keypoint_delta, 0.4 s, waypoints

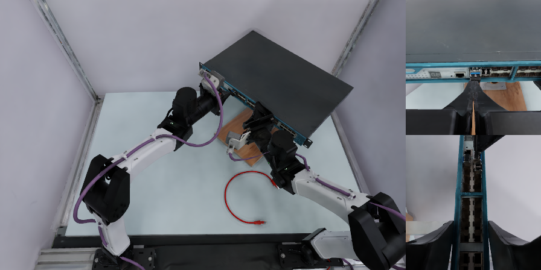R 156 632 529, -40 -3 91, 3 -100 -3, 42. L 62 609 585, 72 -1 70, 70 5 -72, 0. Camera 925, -2 83 56, 100 3 0

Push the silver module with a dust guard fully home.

R500499506500493499499507499 L506499504500500501500500501
